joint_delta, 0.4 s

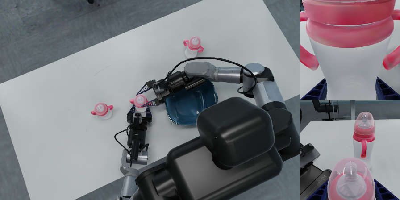R joints -54 -34 69 -74 27 -34 -18, 362 128 152, 1 98 -21, 100 -1 1, 59. L joints 8 32 -32 -90 16 -17 87, 362 127 40, 84 -50 -22, -51 -86 0, 62. Camera 103 187 1317, 20 -8 -98, -42 -91 -1

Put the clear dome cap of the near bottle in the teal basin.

R499498499496498499506460 L500500500500500500500460
